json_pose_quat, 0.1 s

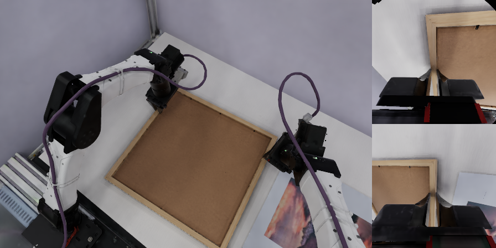R 497 -84 32, 45 30 -84, 5 -95 -31, 16. L 444 318 26, 18 8 -98, 2 -100 -8, 16. Camera 137 -6 756, 37 26 -89, 57 -82 0
{"right": {"position": [0.497, -0.084, 0.032], "rotation": [0.161, -0.960, 0.012, -0.230], "gripper": 0.016}, "left": {"position": [0.444, 0.318, 0.026], "rotation": [0.042, -0.995, -0.009, -0.089], "gripper": 0.016}}

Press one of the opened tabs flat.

{"right": {"position": [0.476, -0.059, 0.017], "rotation": [0.190, -0.963, -0.002, -0.193], "gripper": 0.017}, "left": {"position": [0.438, 0.304, 0.009], "rotation": [0.009, -0.997, -0.011, -0.072], "gripper": 0.000}}
